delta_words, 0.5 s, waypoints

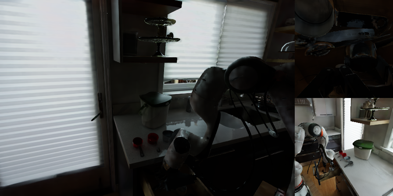R 110 665 638, -12 91 39, -96 0 -29, 48. Camera 543, 1 29 96, 100 -3 0

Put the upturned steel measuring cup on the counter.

R left 2 up 3 away 2 cw 11 close 41
